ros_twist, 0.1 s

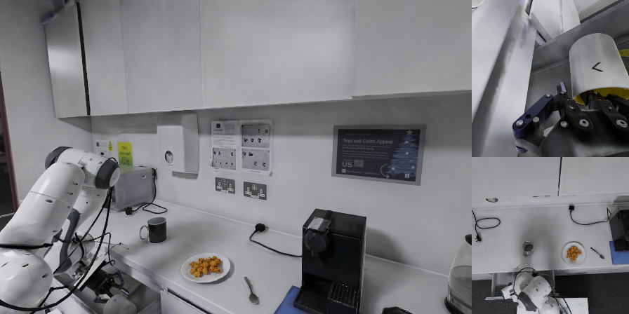R 331 116 -138, 40 -75 -53, -84 -6 -54, 29. Camera -102 -773 562, 80 58 -14, 58 -81 -1

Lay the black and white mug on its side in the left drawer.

twist: {linear: {x: -0.018, y: 0.068, z: 0.023}, angular: {x: -0.02, y: 0.01, z: -0.01}}
gripper: {position: 0.029}
